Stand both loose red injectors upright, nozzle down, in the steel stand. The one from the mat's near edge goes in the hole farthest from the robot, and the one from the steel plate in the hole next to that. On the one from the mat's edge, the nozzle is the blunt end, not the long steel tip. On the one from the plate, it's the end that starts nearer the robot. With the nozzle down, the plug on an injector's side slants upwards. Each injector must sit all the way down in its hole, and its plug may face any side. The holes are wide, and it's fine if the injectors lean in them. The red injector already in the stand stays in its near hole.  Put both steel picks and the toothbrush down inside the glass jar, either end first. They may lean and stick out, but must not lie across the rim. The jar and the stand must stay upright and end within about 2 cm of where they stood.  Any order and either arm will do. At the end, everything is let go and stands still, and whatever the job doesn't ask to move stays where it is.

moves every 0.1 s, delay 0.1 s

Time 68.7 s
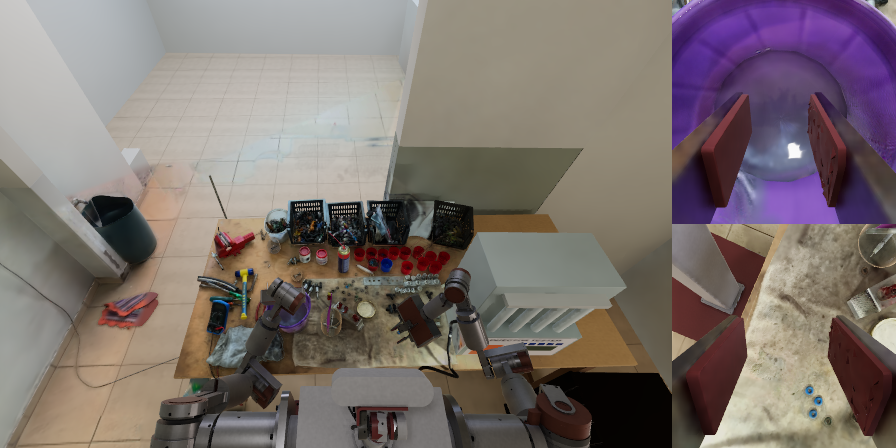C551 R558785353455589491461490592040e633779326 L456797391500595531600498507028e430785320

done
